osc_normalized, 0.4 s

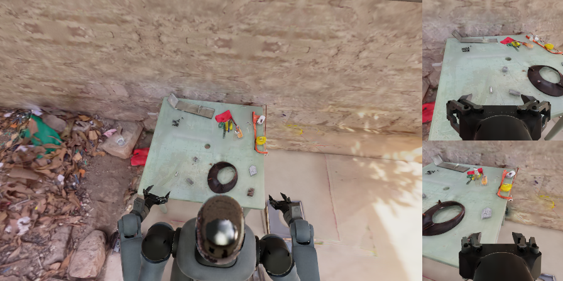R 335 -319 175, 73 20 -65, 26 -97 -1, 67. L 303 321 182, 79 -24 -56, -27 -96 3, 103. Camera -87 25 1430, 51 4 -86, 10 -99 2

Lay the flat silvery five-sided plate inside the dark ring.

[0.304, 0.156, -0.100, -0.048, 0.208, -0.005, -0.24, 0.000, 0.000, 0.000, 0.000, 0.000, 0.000, -1.00]
